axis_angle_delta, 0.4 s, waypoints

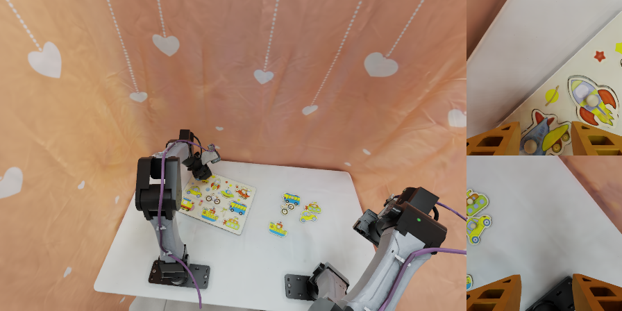R 128 -338 211, 27 -23 -93, -65 -76 0, 33. L 397 199 59, 26 -42 -87, -85 -53 1, 33. Camera -109 62 811, 63 3 -78, 9 -100 3

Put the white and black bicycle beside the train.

right position: 0.0 0.0 0.0; rotation: -0.92 -0.32 -0.24 0.5; gripper: 3.4
left position: -0.7 -15.8 -1.1; rotation: 0.52 0.50 -0.69 5.7; gripper: 3.4
